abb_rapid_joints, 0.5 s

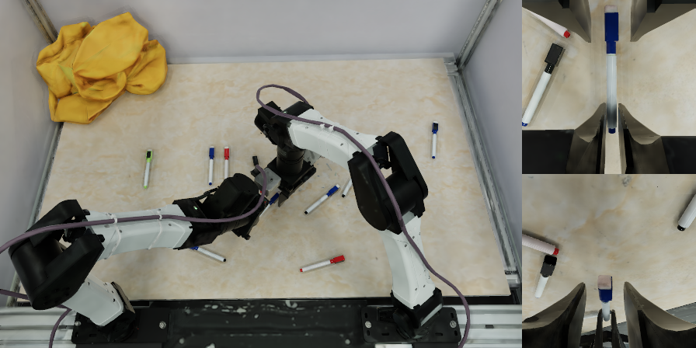R joints 37 122 94 -64 -3 81, 289 -31 53, -6 4 -100, -69 -72 2, 34. L joints -54 88 42 0 -8 -7, 231 22 58, 51 -47 -72, -68 -73 0, 8. Camera -162 -22 975, 48 3 -87, 0 -100 -3
T_ROB_R: MoveAbsJ [37.3,121.9,94.4,-63.7,-3.1,80.5], vmax, fine, tool0;
T_ROB_R: g_MoveTo 33.9;
T_ROB_L: MoveAbsJ [-53.9,88.2,41.6,0.0,-8.3,-7.1], vmax, fine, tool0;
T_ROB_L: g_MoveTo 7.9;

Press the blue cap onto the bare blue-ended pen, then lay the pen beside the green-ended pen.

T_ROB_R: MoveAbsJ [30.9,122.2,100.9,-69.9,-3.2,72.6], vmax, fine, tool0;
T_ROB_R: g_MoveTo 43.9;
T_ROB_L: MoveAbsJ [-52.6,79.5,34.8,-2.6,-8.8,-7.8], vmax, fine, tool0;
T_ROB_L: g_MoveTo 0.0;
